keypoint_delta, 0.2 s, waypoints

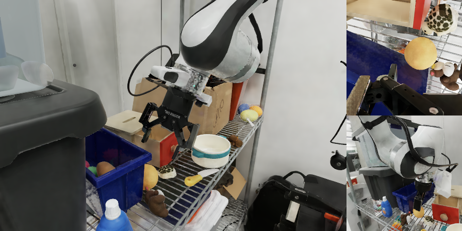R -34 274 472, -37 92 -14, 87 28 -41, 87. Camera 377, 1 35 94, 100 -2 0

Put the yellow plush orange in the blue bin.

R495508499498500500507500496
